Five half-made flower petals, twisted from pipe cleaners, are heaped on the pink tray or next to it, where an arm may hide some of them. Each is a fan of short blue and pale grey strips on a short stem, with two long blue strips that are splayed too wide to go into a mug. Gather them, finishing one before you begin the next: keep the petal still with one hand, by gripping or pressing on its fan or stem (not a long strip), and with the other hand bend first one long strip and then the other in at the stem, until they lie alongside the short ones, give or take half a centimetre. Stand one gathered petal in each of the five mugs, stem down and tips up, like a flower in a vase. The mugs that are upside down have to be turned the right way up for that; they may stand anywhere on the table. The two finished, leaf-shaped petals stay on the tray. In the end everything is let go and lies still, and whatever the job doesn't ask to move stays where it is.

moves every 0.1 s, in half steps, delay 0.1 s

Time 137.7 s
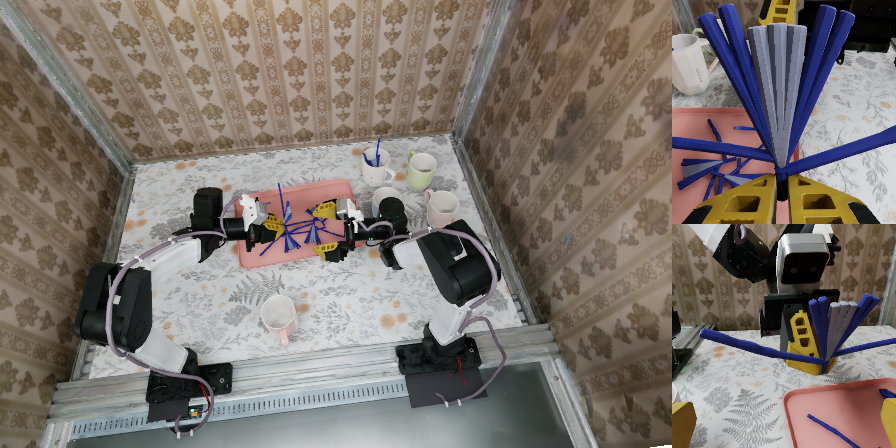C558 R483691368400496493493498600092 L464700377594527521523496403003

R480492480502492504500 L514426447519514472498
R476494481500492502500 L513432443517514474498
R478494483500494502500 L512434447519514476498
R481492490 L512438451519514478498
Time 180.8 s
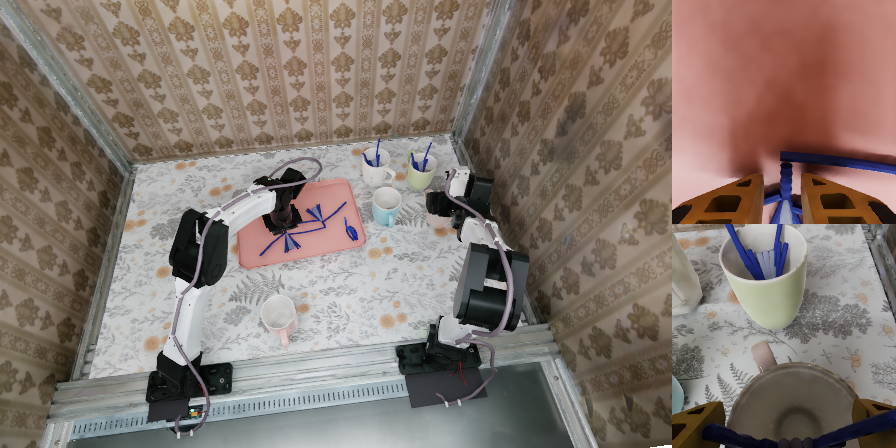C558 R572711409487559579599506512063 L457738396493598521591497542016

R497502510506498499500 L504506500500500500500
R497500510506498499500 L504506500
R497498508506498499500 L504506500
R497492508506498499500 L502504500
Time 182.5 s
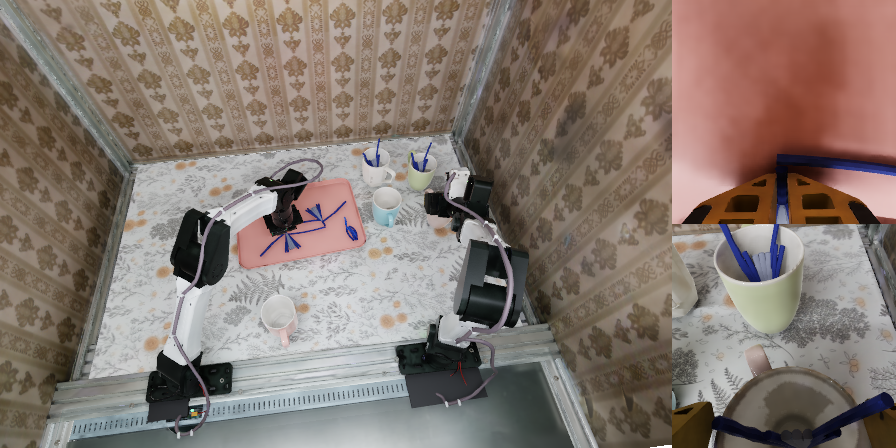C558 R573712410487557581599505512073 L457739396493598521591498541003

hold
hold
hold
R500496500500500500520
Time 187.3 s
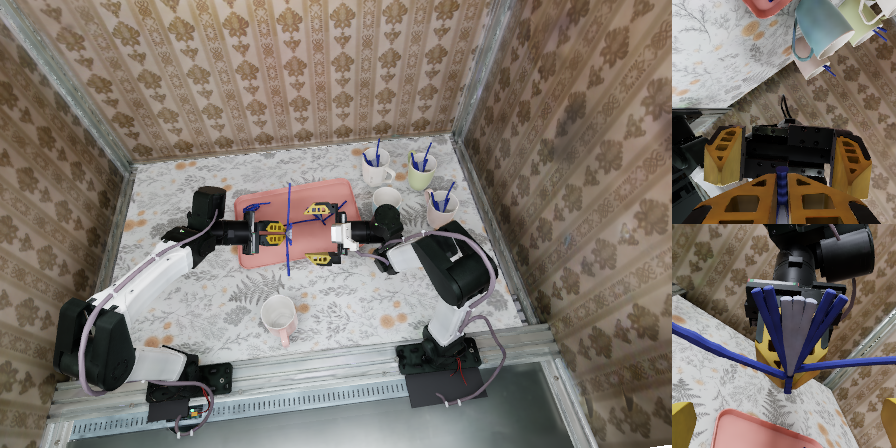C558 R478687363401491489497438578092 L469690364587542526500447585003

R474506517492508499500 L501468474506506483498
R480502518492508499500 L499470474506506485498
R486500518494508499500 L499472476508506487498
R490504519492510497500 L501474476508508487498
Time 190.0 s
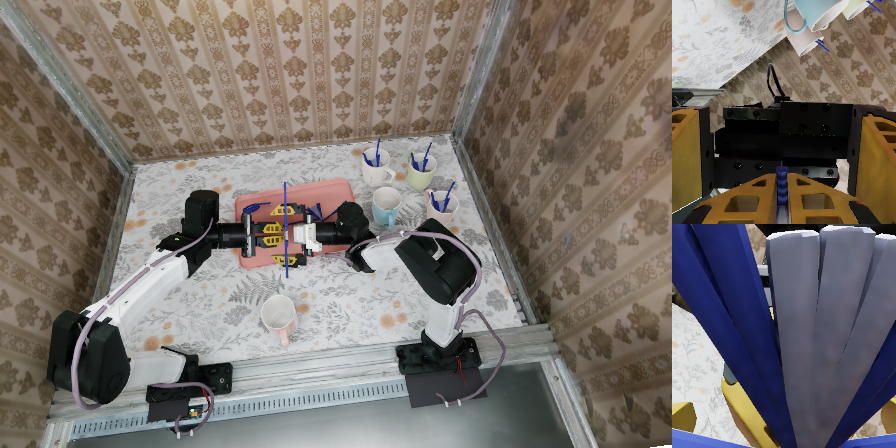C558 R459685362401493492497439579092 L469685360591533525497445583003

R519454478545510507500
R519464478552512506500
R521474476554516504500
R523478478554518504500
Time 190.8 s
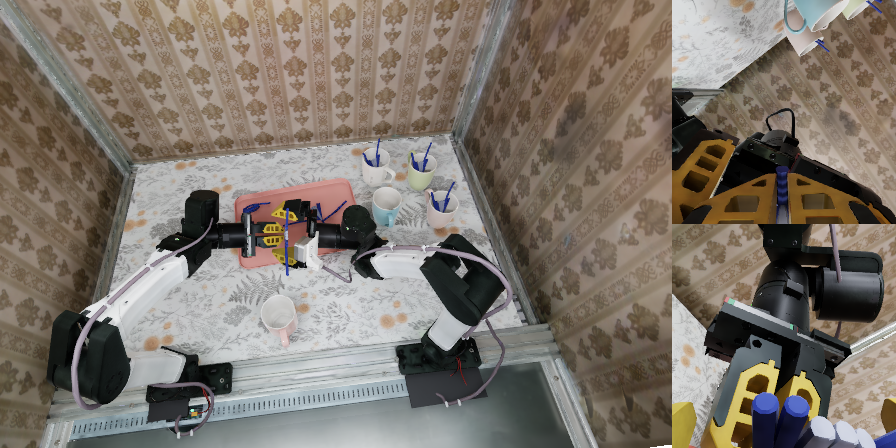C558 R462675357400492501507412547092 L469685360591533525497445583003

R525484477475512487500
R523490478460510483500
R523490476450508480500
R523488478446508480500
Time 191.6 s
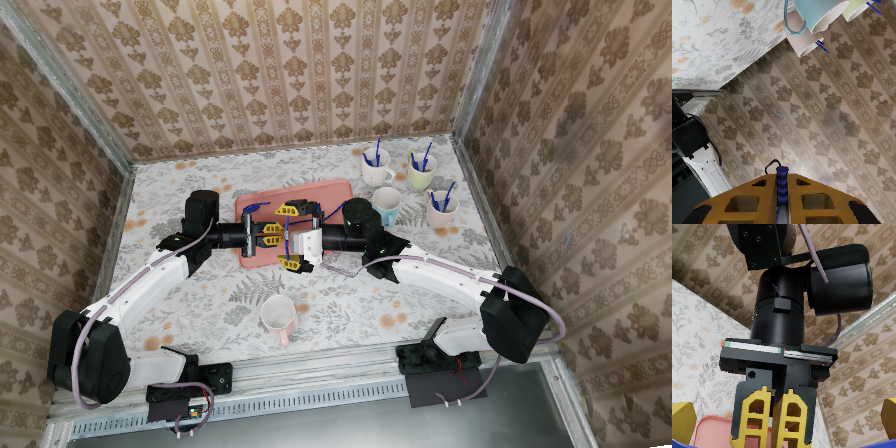C558 R466668352401511509499431572091 L469685361591533526497445583003

R520492480460508481484
R518494482469506486488
R516492486481504494494
R514486487490502501500
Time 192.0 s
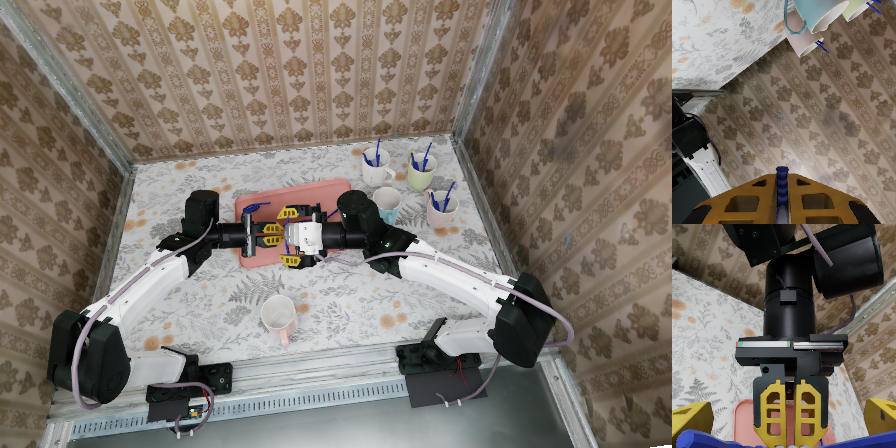C558 R468669350404524510495445584075 L469685361591533526497445583003

R512476487495500505500
R509468489499500508500
R509466489501500510500
R507466491501500510500
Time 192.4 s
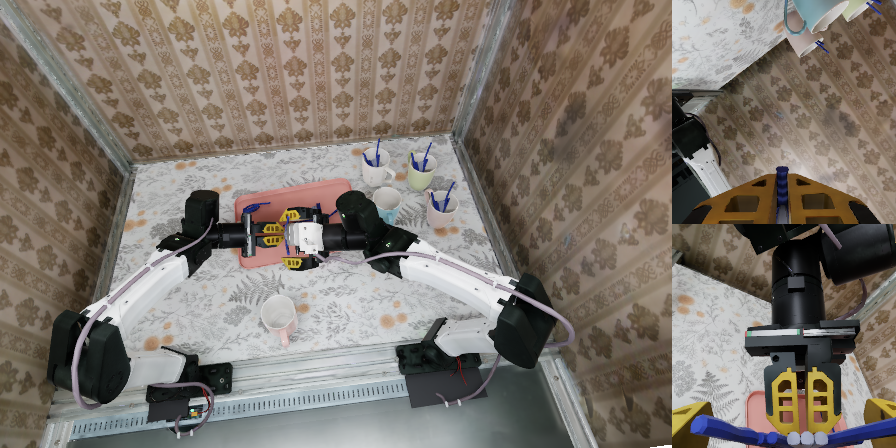C558 R469670350404527510495449586075 L469685361591533526497445583003

R503476494501498506500
R498488498
R498494500
hold
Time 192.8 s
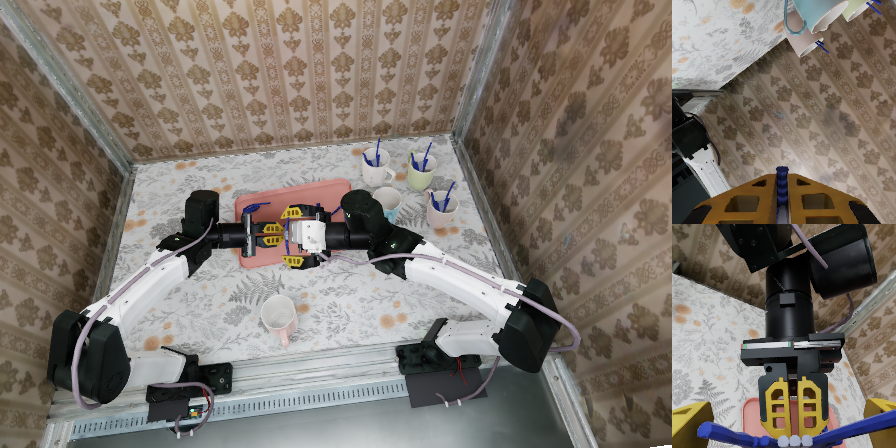C558 R470666349404524511497448585075 L469685361591533526497445583003

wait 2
R498502500500500500495 L500500498500500500506
R498502500500500500495
R498502500500500500493
R498502500500500500493
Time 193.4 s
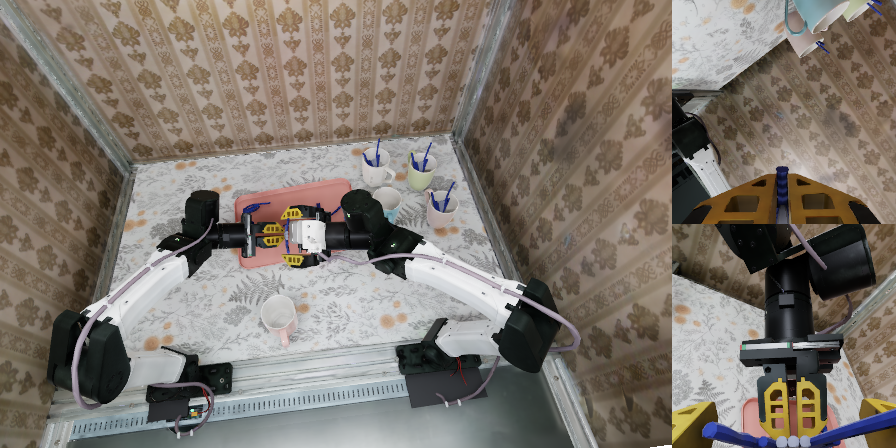C558 R470666349404524511497448585069 L469686361591533526497445584003

R498500500500500500493
R498500500500500500493
R498502500500500500493
R498502500500500500495
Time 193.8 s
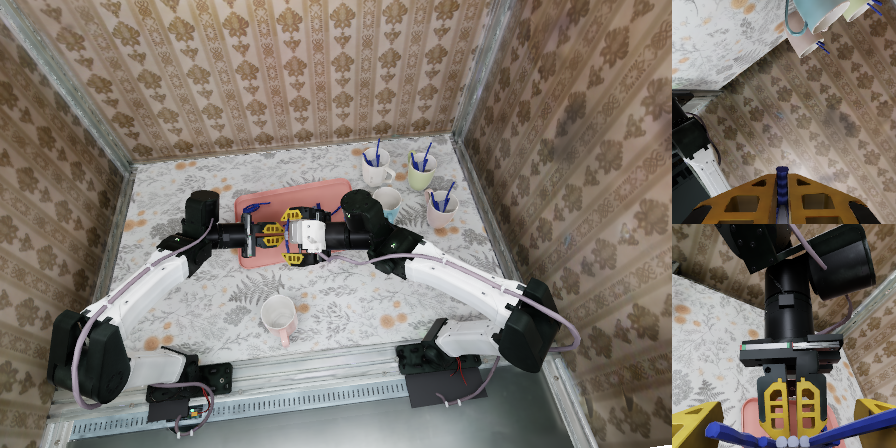C558 R470666349404524511497448585065 L469686361591533526497445584003

R498500500500500500495
R498500500500500500506
hold
L500498500500500500514
L500498500500500500514
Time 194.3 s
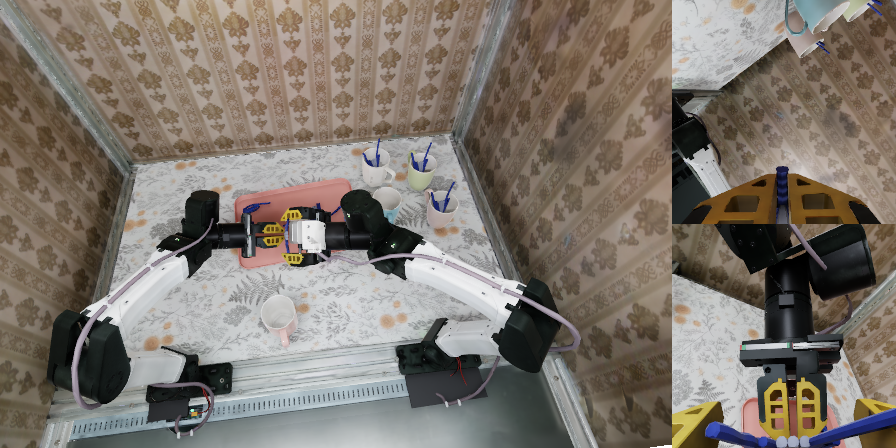C558 R470666349404524511497448585065 L469686361591533526497445584005

L500498500500500500509
R502500504
R502500504
R502500504
R502500504
R502500504
R505500505 L494494499
R511498505 L488492497
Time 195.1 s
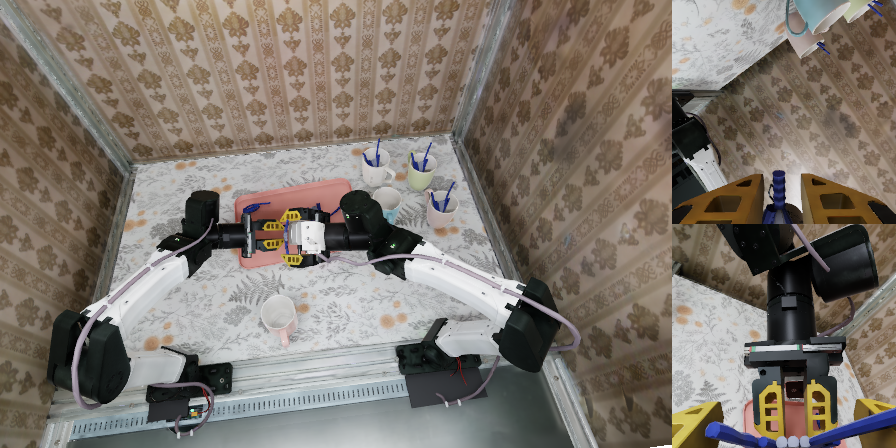C558 R469666349404524510496448585065 L469686360591534525497446584016

R521500510498504502500 L477488493506504503500
R530500516498506502500 L469482490512506503500
R542502523494510501500 L467476486524512505500
R550504522492514503500 L472468481534520506500
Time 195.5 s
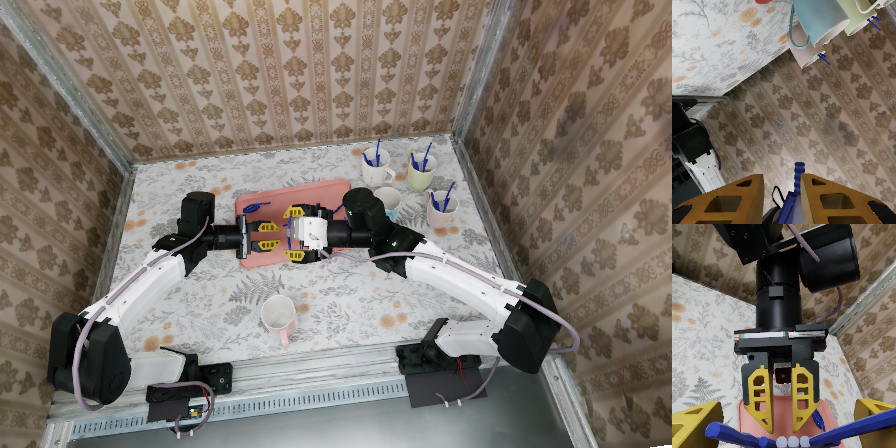C558 R471666352404524514500449586065 L464688361589537527496447585016

R557512527486520502500 L480466482545526507500
R559524531480524500500 L484466482553530510500
R560532539476528499500 L488468482557534511500
R561538545474532499500 L488468484559534511500
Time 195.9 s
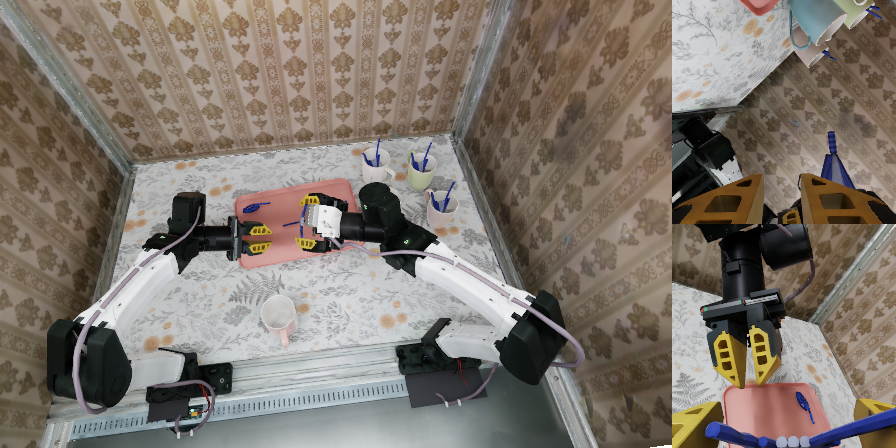C558 R478664358405521524511452587065 L460688359589538526507434575016

R563544548472536499500 L488470484561534511540
R563544550472538499500 L488474484559534511540
R564542552472540499500 L488476484559534513540
R566542552472540499500 L487474486561534513538
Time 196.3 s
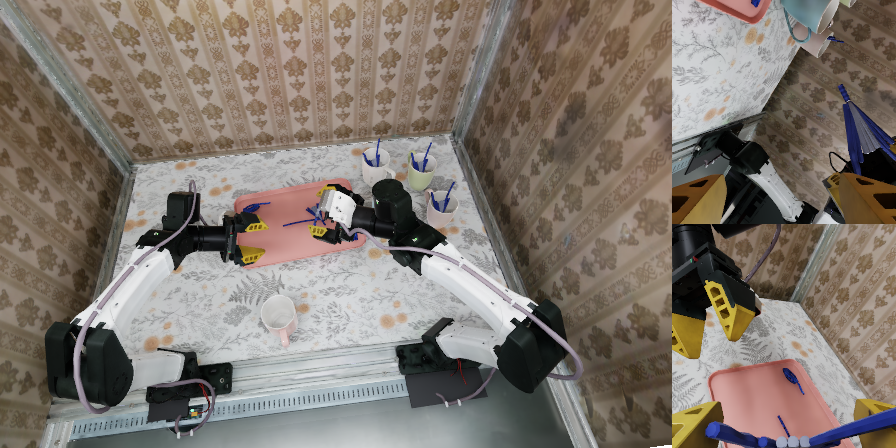C558 R486666367410522537527462589065 L457688358589540524521420555061

R566544552470542499500 L487476488561534513527
R567548550470542499500 L487478488559534511509
R567548550468542498500 L487480488557534511500
R568550552468542498500 L487480488557534511500
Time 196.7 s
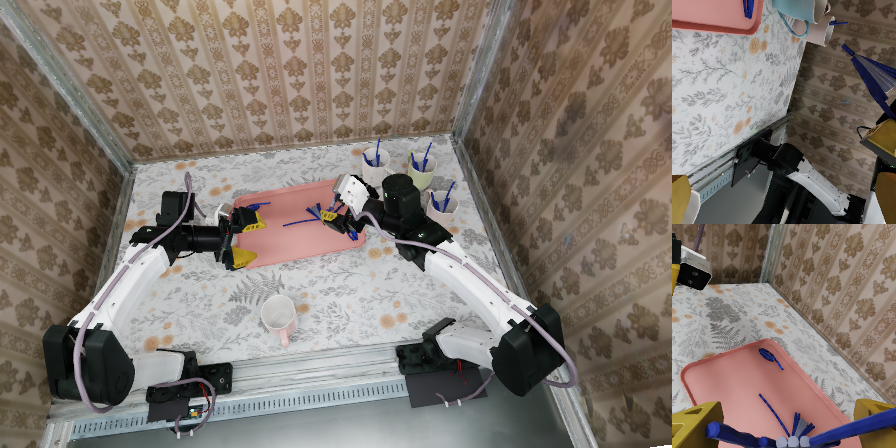C558 R494668376418525551545472585065 L453688357588542523535411530093

R568550554468542498500 L487480488557534513500
R566548556468542498500 L487480490557534513500
R564544558470542499500 L489482491557534513500
R564534558472542499500 L487484492557534513500
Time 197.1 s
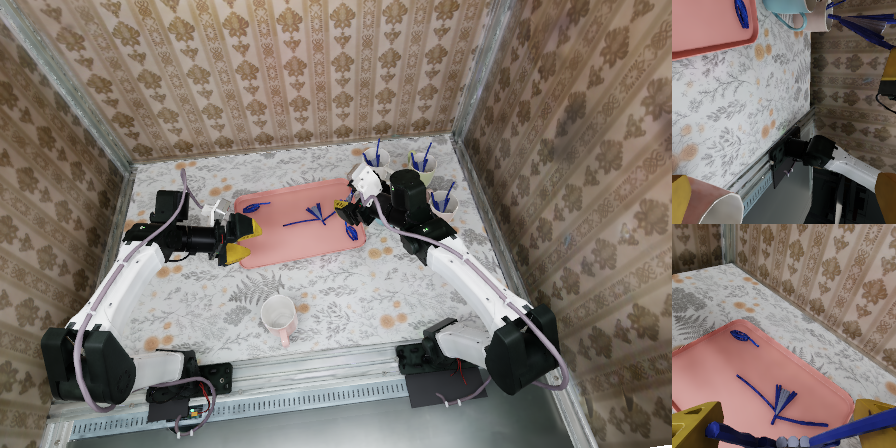C558 R504673385429531563561483577065 L450687356587544522545411502093

R564528556474542501500 L487486492555532512500
R564528556474542501500 L485486494555532512500
R566530554472542501500 L487486494555532512500
R566532554472544501500 L486486496557532513500
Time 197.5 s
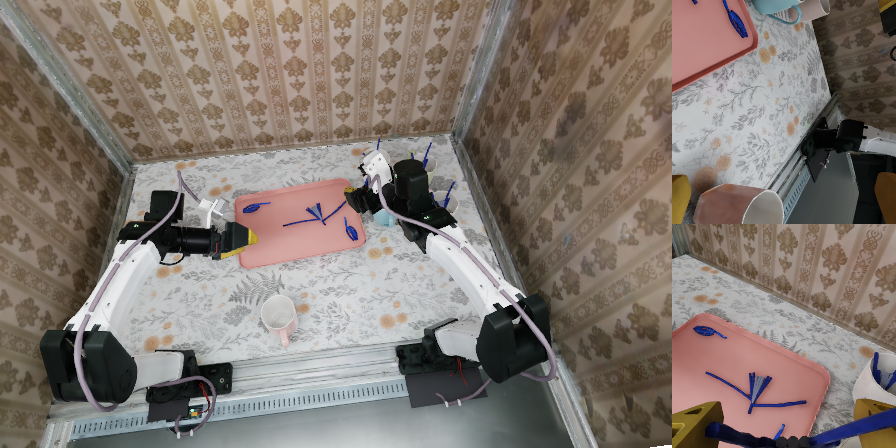C558 R512675395442538572575492565065 L447688355586546521550417474093

R568532552472544501500 L486486496557532515500
R569534550472544501500 L484486496557530515500
R569536550472542501500 L482484496557530515500
R567538548472542499500 L482486496557530515500
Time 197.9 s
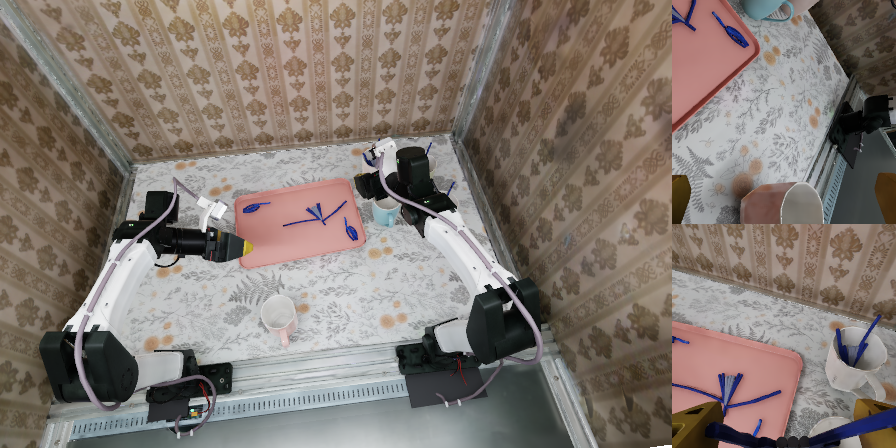C558 R520677405456545578587500549065 L445688355586547521550431448093

R560548539474536499500 L482484496556530517500
R553556530476532499500 L485482494556530517500
R544568517480526498500 L485482494558530517500
R537574512484520498500 L483480494559528515500
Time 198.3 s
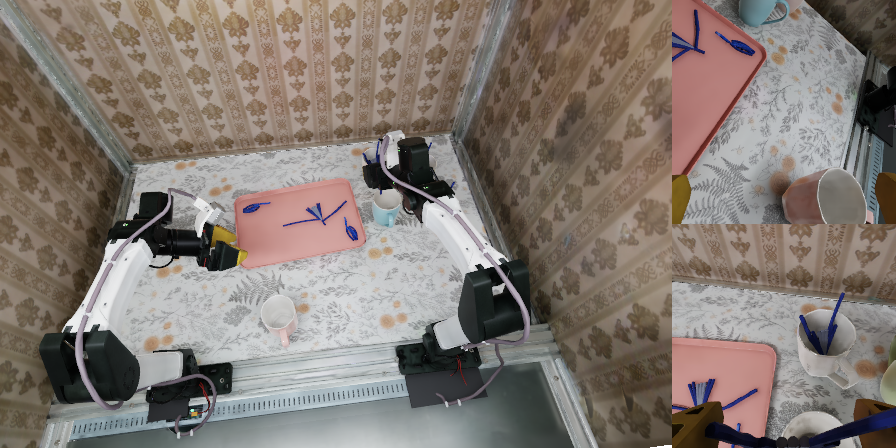C558 R527682412468552579594506534065 L442688355584549522547450427093

R530574505488514497500 L485480492557528515500
R524578503492512497500 L487480492551526514500
R520572500495510495500 L491482491543524511500
R516558502496508496500 L493482493535520508500
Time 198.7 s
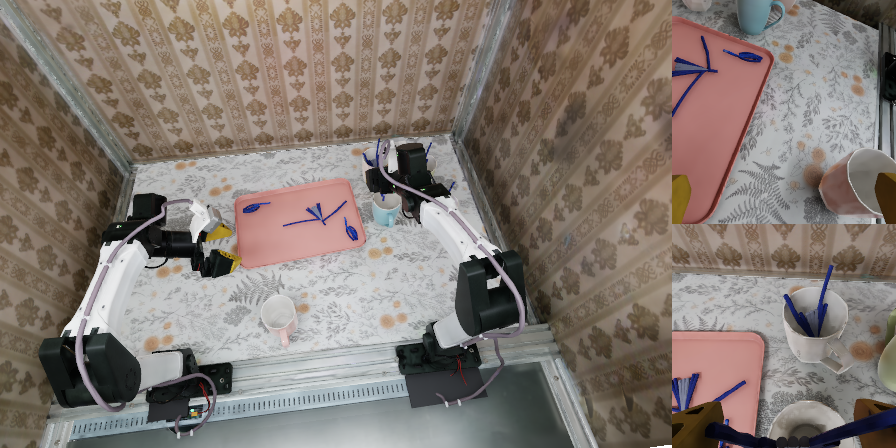C558 R529690413472556578595507529065 L439688355583550524541473413093

R514544502498506496500 L493480493532516506500
R512540501 L495480493526514505500
R512542497 L497480494524512505500
R513542495 L499480492520510502500
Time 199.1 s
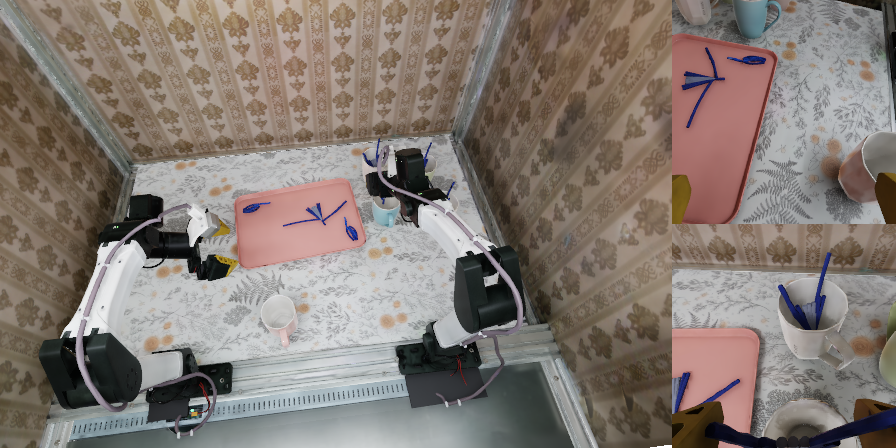C558 R529694414473555579596507528065 L438688355583551524536486408093

R513542495496504498500 L499480494518508502500
R513544495496504498500 L497480494516508502500
R513542495496504496500 L499484494512508499500
R513538493495504495500 L499484494510506499500
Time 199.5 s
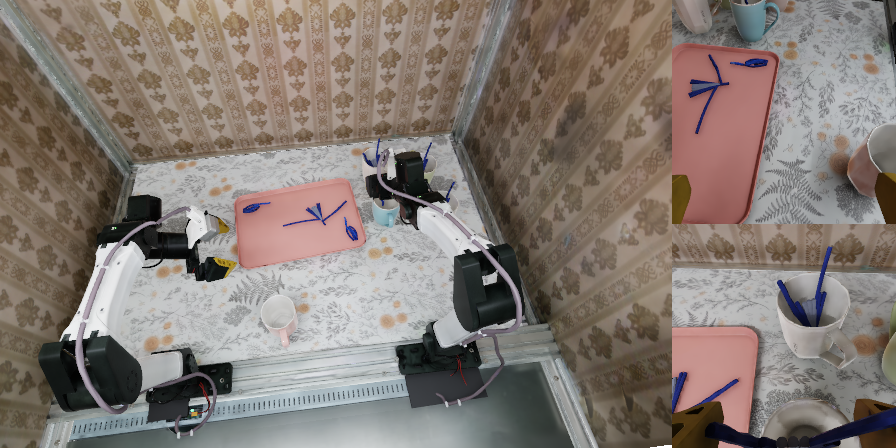C558 R529697414473555579596507527065 L437687355582551525533494406093

R513530493496504496500 L501484494506504499500
R513528493496504496500 L503484494504504496500
R513528493495504495500 L503484494
R513530491495504495500 L503484494
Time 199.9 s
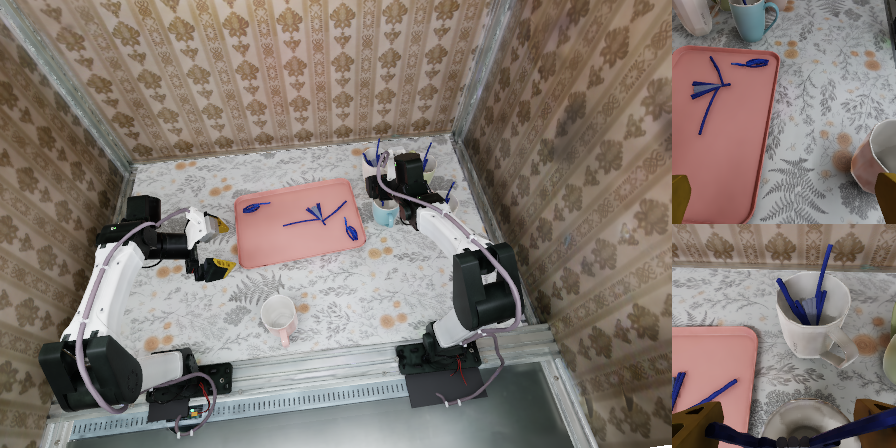C558 R529697414473555579596507527065 L437687355582551525532496405093

R511526493495502495500 L502484496
R509518495 L502484498
R506506501 L504486498
R506502501 L504490498
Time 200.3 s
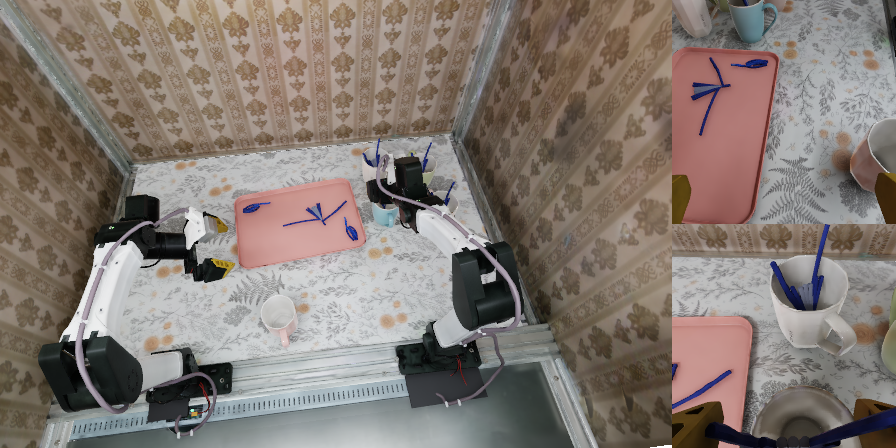C558 R530701413475557578596506526065 L436686355582551525531497405093

L504494498
L502496498
hold
hold
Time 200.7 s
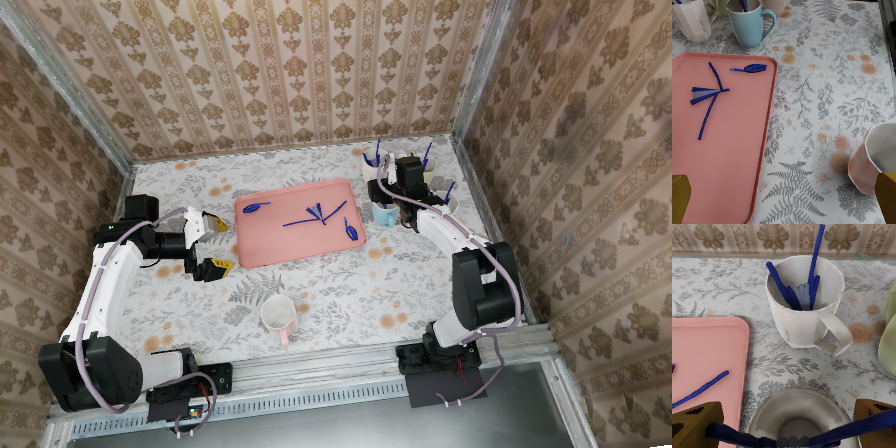C558 R531701413476557578597506525065 L437685355583549525531496405093

hold
hold
hold
R498508500
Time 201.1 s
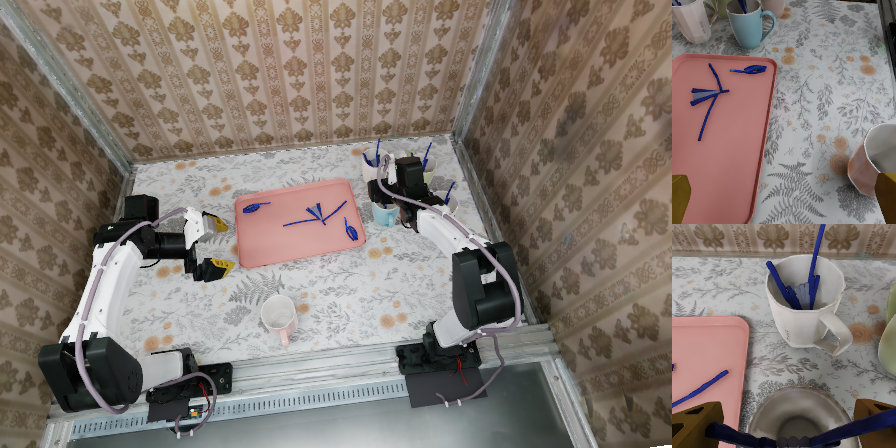C558 R531701413476557578596506526065 L437685355584549525531497405093

R498518500
R498530500
R498532502
R498526504
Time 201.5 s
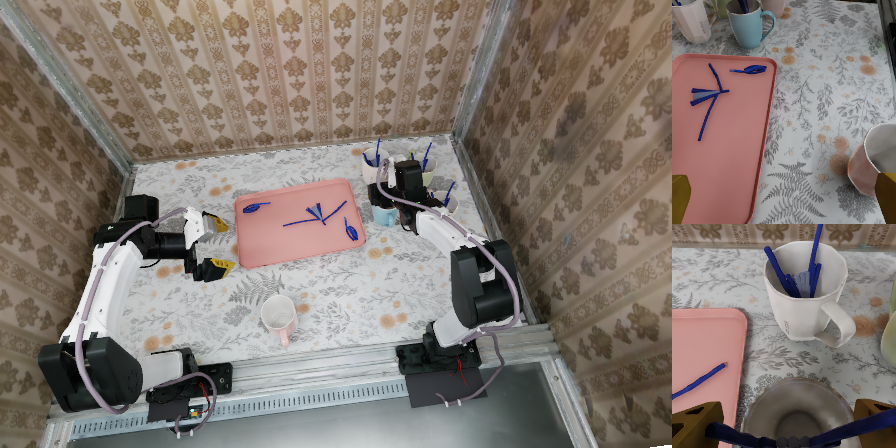C558 R531705413476559577596506526064 L437685355584549525531497405093

R495516507
R495508507506500503500
R495506507506500503500
R497506506506500503500
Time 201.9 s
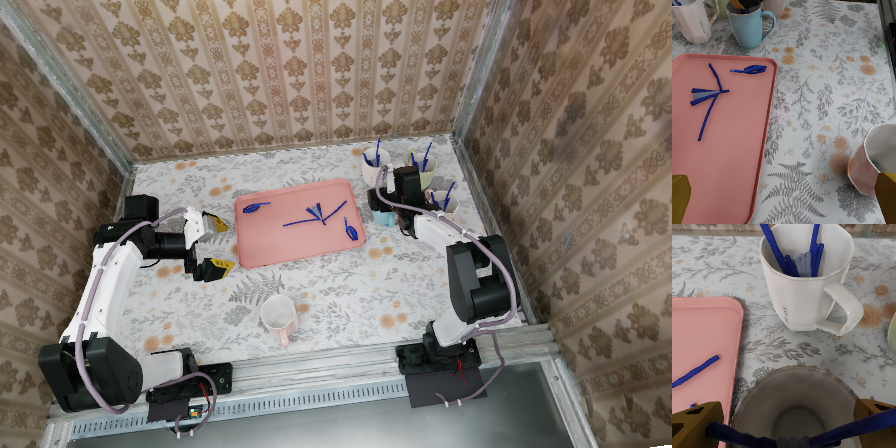C558 R531710412476559577596506526064 L437685355584549525531497405093

R497504506
R495504505
R495506505
R497504506
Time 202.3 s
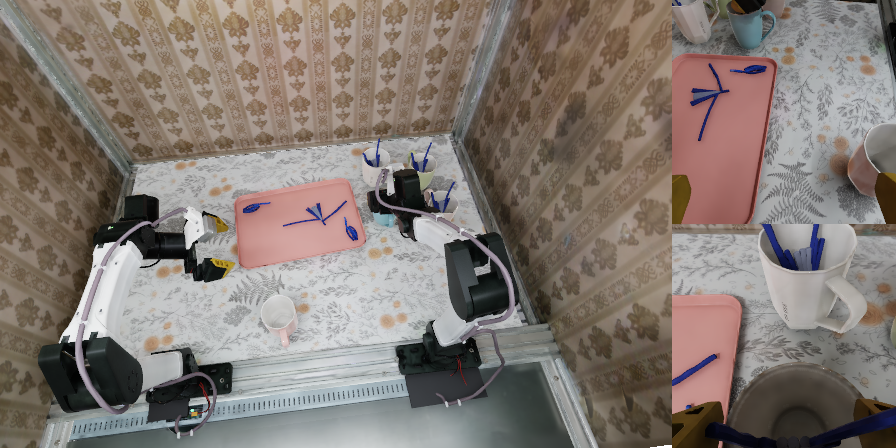C558 R531712413476558578596506526064 L437685355584549525531497405093

R498500504
R498494504
R498492504
R498494504
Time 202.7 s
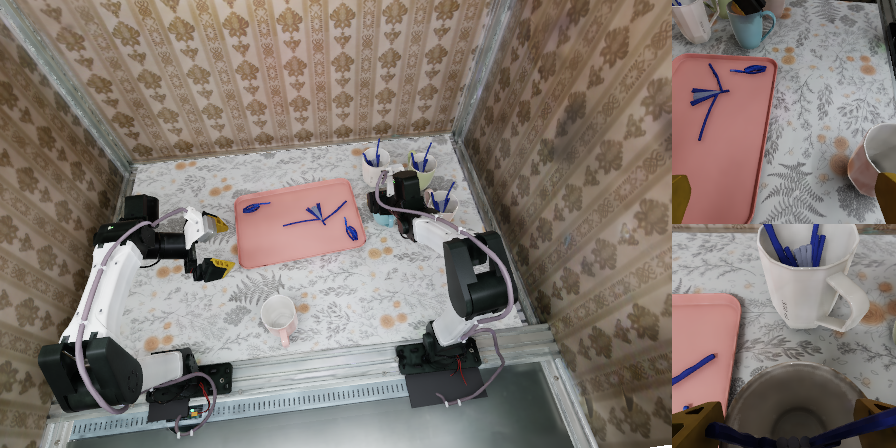C558 R531713413476558578596506526064 L437685355584549525531497405093

R498494504
R498496502
R498496502
hold
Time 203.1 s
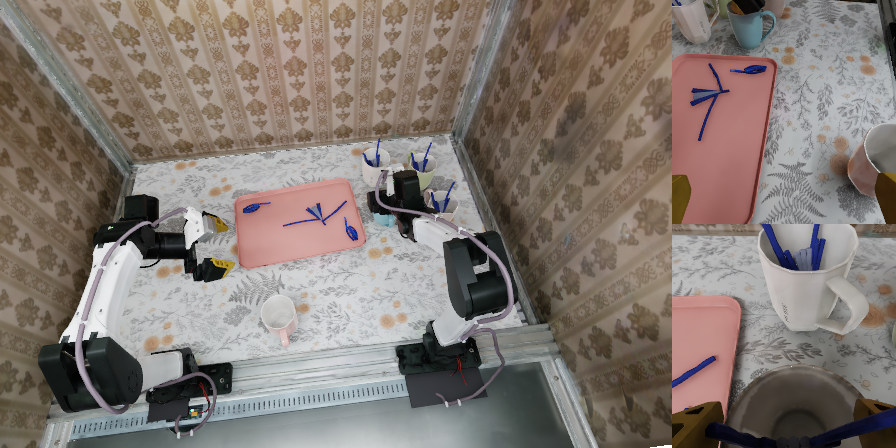C558 R531712413476557578596506526064 L437685355584549525531497405093

hold
hold
R498498500500500500514
R498498500500500500508
hold
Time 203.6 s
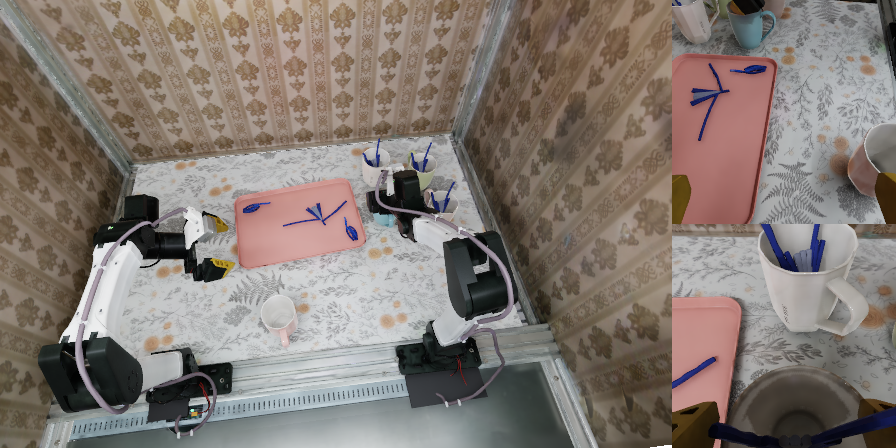C558 R531712413476557578596506526072 L437685355584549525531497405093

hold
hold
hold
hold
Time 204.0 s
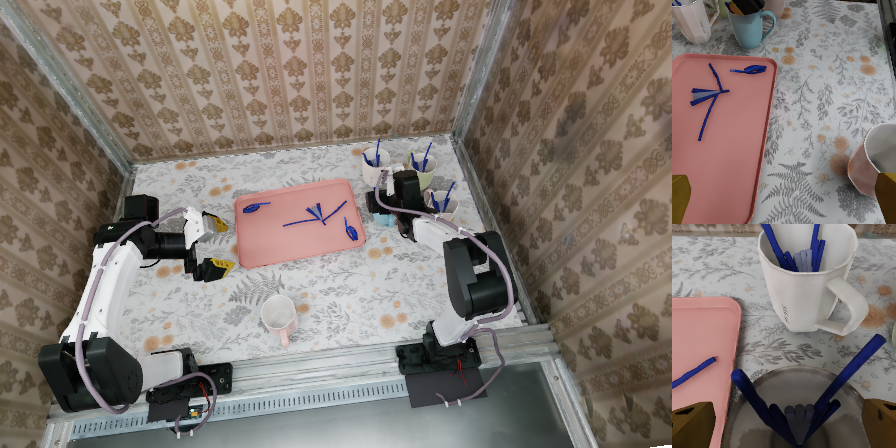C558 R531712413476557578596506526073 L437685355584549525531497405093

R498496500500500500520
R500496500500500500520
R500492498500500500511
R503490494
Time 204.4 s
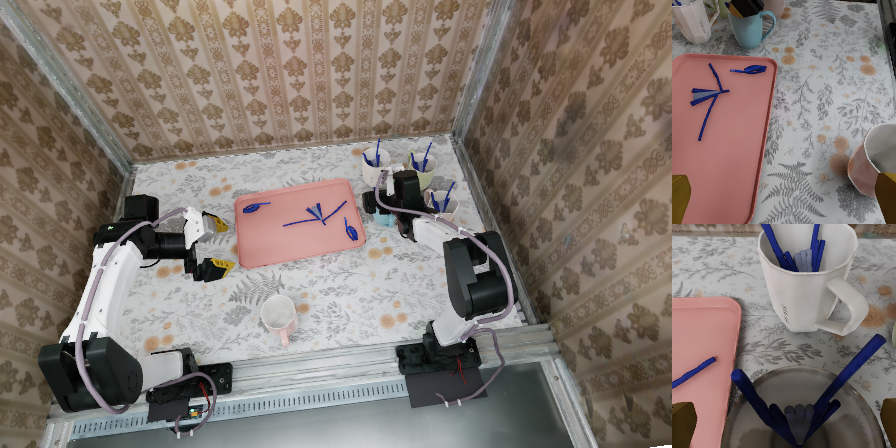C558 R531712413476557578596506526092 L437685355584549525531497405093

R504482486
R507474479
R508456467
R509444459
R499432458492498499500
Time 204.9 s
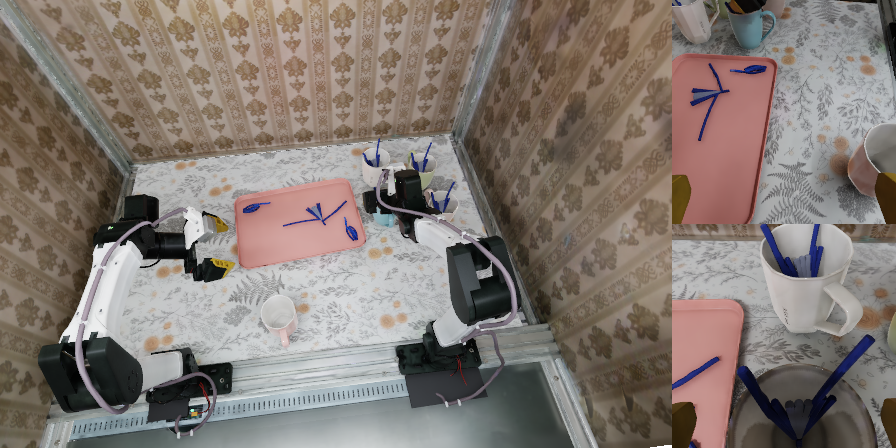C558 R532709411475556579596506526092 L437685355584549525531497405093

R488430462484496496500
R464426478473492491500
R444426483465488488500
R429460486453486485460
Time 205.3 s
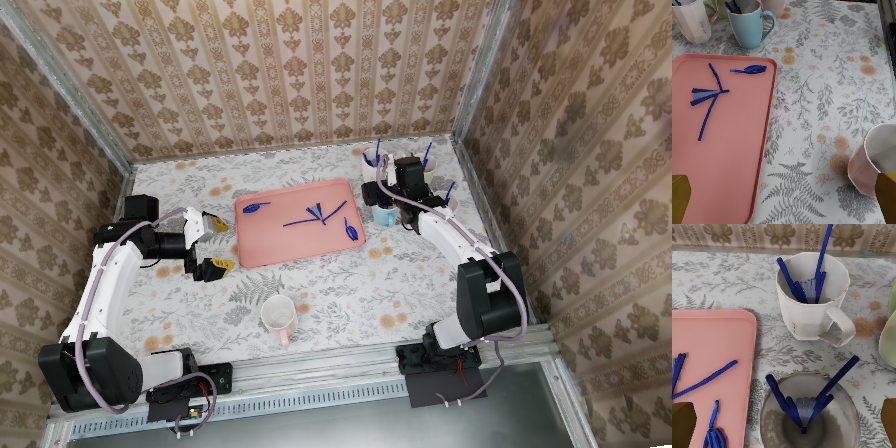C558 R528695410474559577596505529092 L437685355584549525531497405093

R425512483442486479460
R455552471446492480460
R460570461446492478471
R458566461448492476481
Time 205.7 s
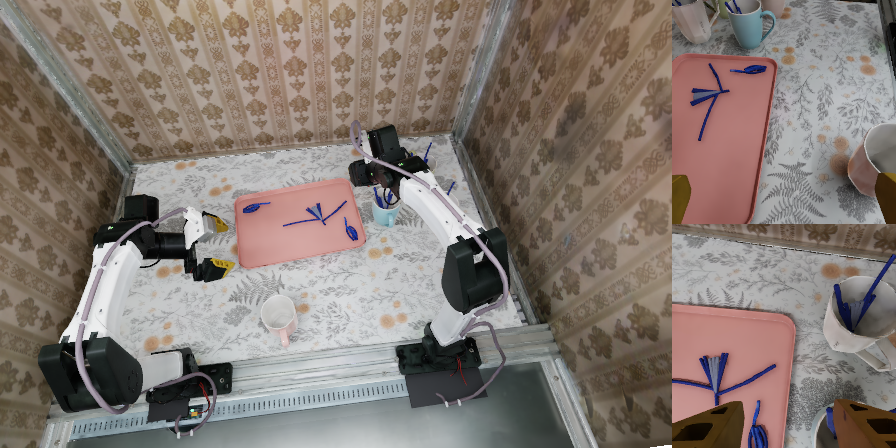C558 R515689412472572563593505536037 L437685355584549525531497405093

R459546475458492481495
R451550474458490481500
R454558466454492479500
R457552469460492481500
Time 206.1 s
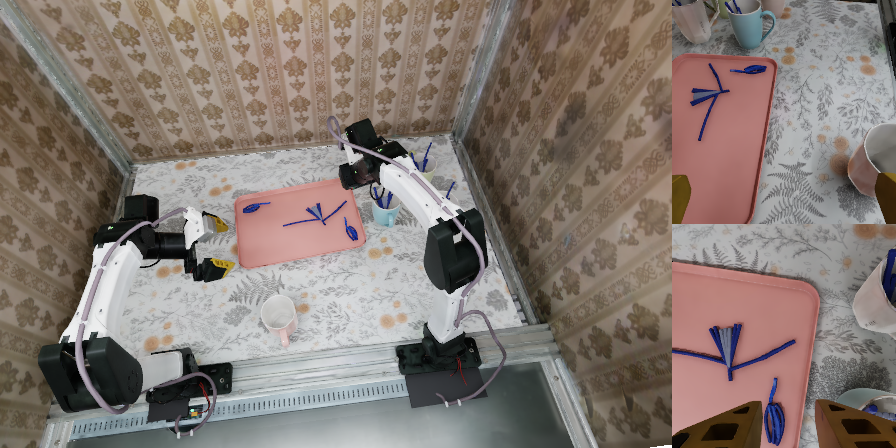C558 R506695412475584548591504541025 L437685355584549525531497405093

R460566463460492479500
R467574458458492477500
R468570462462492479500
R471578458464492480500
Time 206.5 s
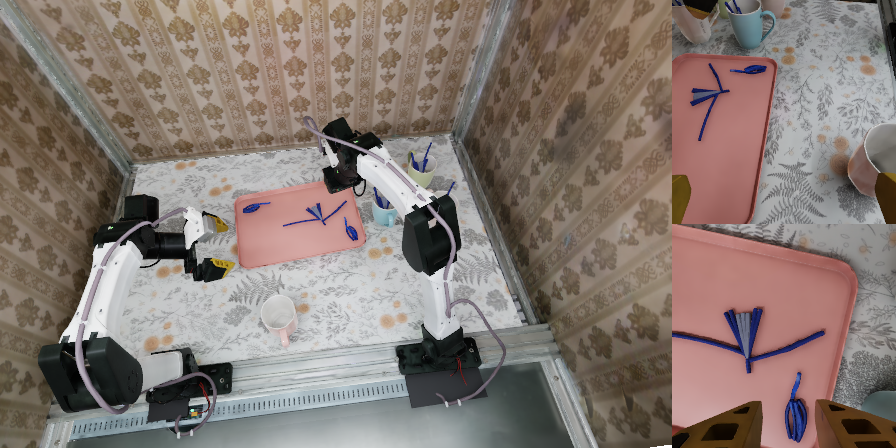C558 R497703412479592534589504546025 L437685355584549525531497405093

R475584453464494480500
R475588457466494480500
R477590459468494480500
R485586460470496482500
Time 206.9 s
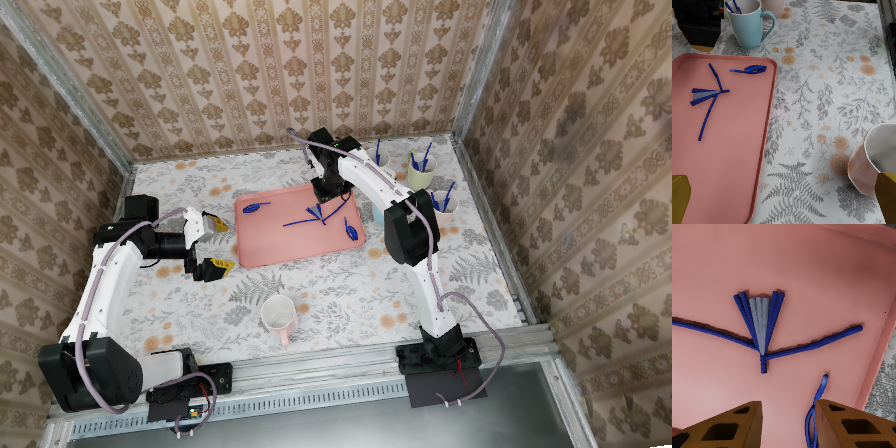C558 R491715410484596522587503549025 L437685355584549525531497405093

R490572463474496485500
R496556465477498487500
R500546468481498488500
R500540468481500490500
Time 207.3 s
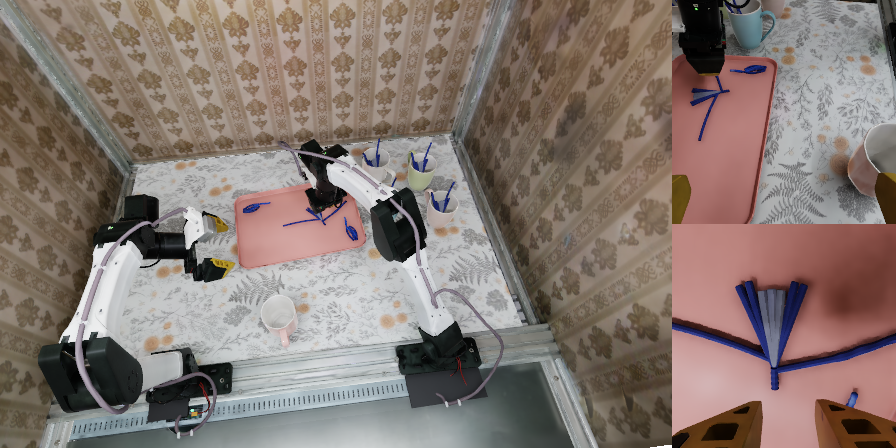C558 R488726408488598515586502551025 L437685355584549525531497405093

R501538470483500490500
R503536470483500490500
R505534470483500490500
R503530470485500492500
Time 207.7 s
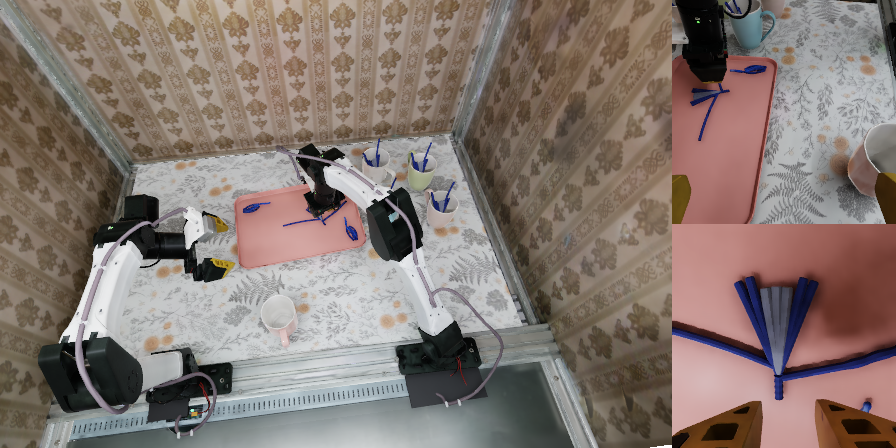C558 R487730408490599513586502551025 L437685355584549525531497405093

R505530472485500492500
R503530472485500492500
R505532472485500492500
R505530472485500492500
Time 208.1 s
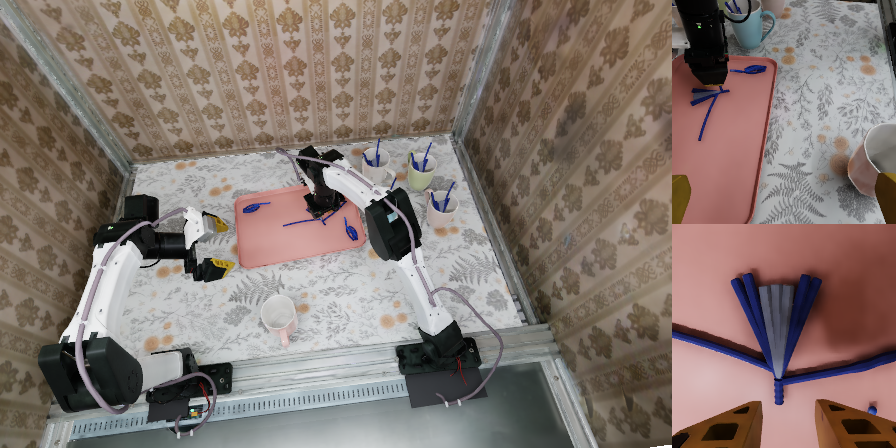C558 R487732407491599512586502551025 L437685355584549525531497405093

R503522472487500492500
R505518472487500492500
R505518472487500492500
R505518474487500492500
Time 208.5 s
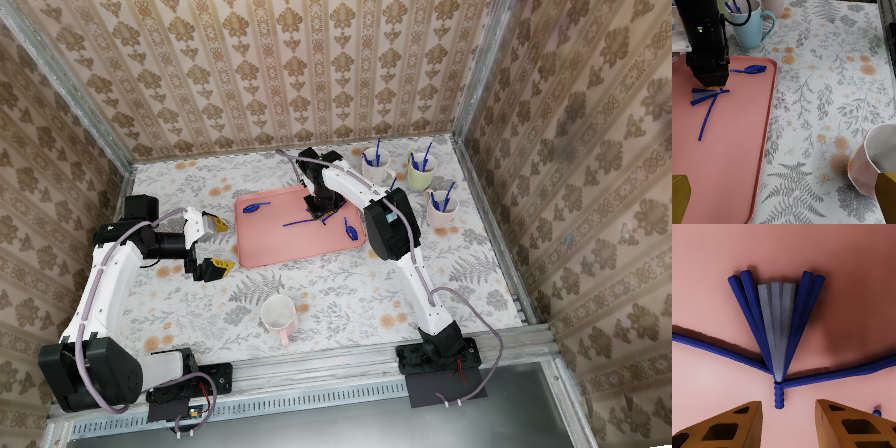C558 R487733407491599511586502552025 L437685355584549525531497405093

R505516476489500495500
R506508481491500495500
R506500487494500497500
R505500491
